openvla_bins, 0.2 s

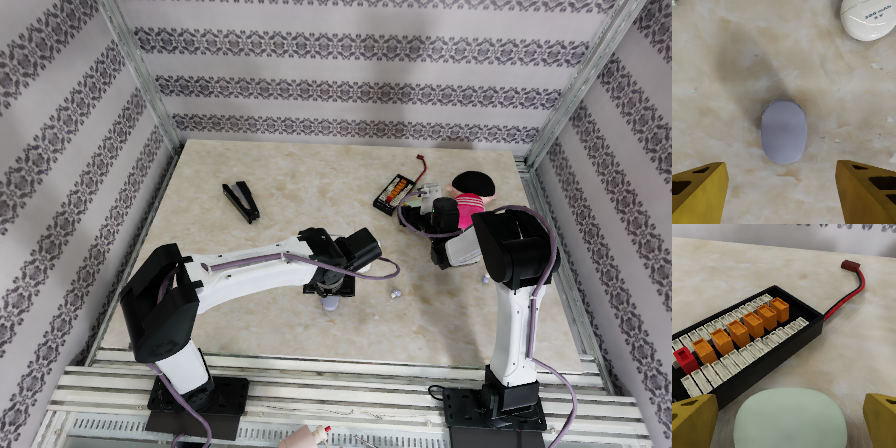R 232 -57 1019, -17 -54 83, 98 -15 10, 74. L -14 136 799, 0 30 96, 100 4 -1, 54. Camera 837, 1 -57 -82

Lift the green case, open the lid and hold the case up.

128 128 128 128 128 127 203 128 128 128 128 128 128 145
